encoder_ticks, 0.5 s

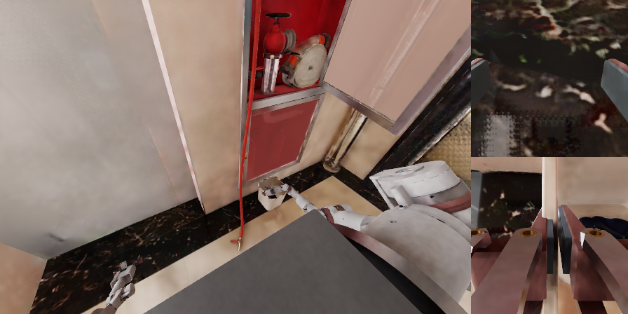R joints 121 -69 -78 -19 45 30 -55, 639 -577 182, 53 1 -85, 4 -100 2, 5. L joints -109 -98 63 -16 24 -14 5, 644 405 132, 74 2 -67, 0 -100 -2, 78. Torso joints 257. Base. Head -29 41. Camera 102 -27 1220, 66 -35 -66, -47 -88 0
3424,1258,1159,1835,2557,2390,1418,5,808,937,2762,1865,2316,1885,2109,78,257,0,0,2048,1723,2517

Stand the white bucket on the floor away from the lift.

3414,1260,1155,1797,2537,2416,1469,0,808,937,2762,1865,2316,1885,2109,78,257,0,0,2048,1724,2518
